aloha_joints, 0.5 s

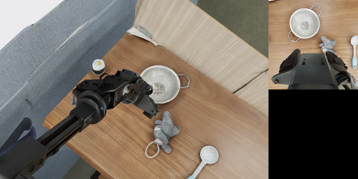R joints 7 6 28 -11 35 16, 339 25 121, 35 -7 -94, -2 -100 7, 56. Camera 110 -144 803, 32 26 -91, 63 -77 0
[0.128, 0.097, 0.489, -0.194, 0.608, 0.272, 1.00]

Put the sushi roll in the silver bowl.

[0.299, 0.275, 0.297, -0.115, 0.753, 0.128, 1.00]
